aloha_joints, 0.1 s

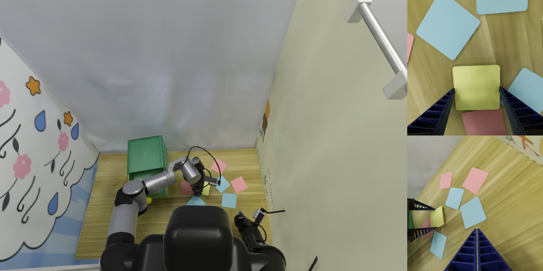R joints 42 -31 20 -144 6 40 -22, 233 -206 101, 74 9 -67, -38 -76 -52, 4. L joints -66 24 -69 -67 71 65 133, 381 -10 24, -3 -26 -97, -99 16 -1, 74. Camera 38 -48 1266, 48 3 -88, 2 -100 -2
[-1.158, 0.414, -1.199, -1.174, 1.242, 1.133, 2.323, 0.72, 0.726, -0.550, 0.355, -2.516, 0.098, 0.698, -0.389, 0.04]

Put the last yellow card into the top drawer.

[-1.185, 0.524, -1.162, -1.381, 1.237, 1.205, 2.115, 0.62, 0.726, -0.550, 0.355, -2.516, 0.098, 0.698, -0.389, 0.03]
